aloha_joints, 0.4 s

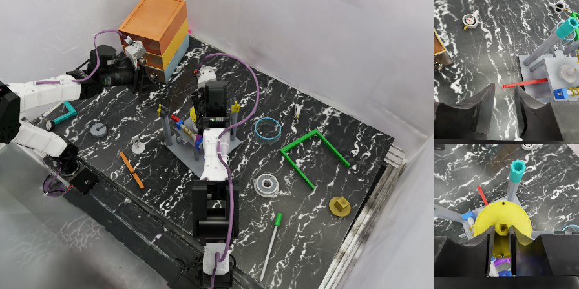R joints 38 96 76 -13 -15 -11, 362 15 203, 49 69 -53, 82 -57 3, 22. L joints -2 69 38 6 20 -9, 358 228 174, 84 -38 -38, -29 -92 27, 30. Camera -167 -423 1105, 42 31 -85, 60 -80 1
[-0.037, 1.196, 0.662, 0.106, 0.348, -0.153, 0.33, 0.658, 1.674, 1.322, -0.224, -0.258, -0.185, 0.24]

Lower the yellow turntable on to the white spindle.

[-0.037, 1.196, 0.662, 0.106, 0.348, -0.153, 0.33, 0.675, 1.701, 1.259, -0.120, -0.292, -0.187, 0.00]
